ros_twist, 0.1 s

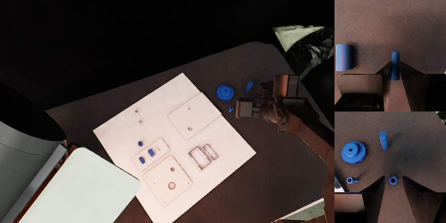R 367 -411 49, 48 -21 -85, -40 -92 0, 32. L 375 237 61, 32 24 -92, 65 -76 3, 11. Camera 151 -6 778, 39 -14 -91, -36 -93 -1

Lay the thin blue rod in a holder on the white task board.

right_twist: {linear: {x: 0.000, y: 0.000, z: 0.000}, angular: {x: 0.00, y: 0.00, z: 0.00}}
right_gripper: {position: 0.032}
left_twist: {linear: {x: 0.100, y: -0.414, z: 0.021}, angular: {x: -0.11, y: -0.16, z: -0.42}}
left_gripper: {position: 0.005}
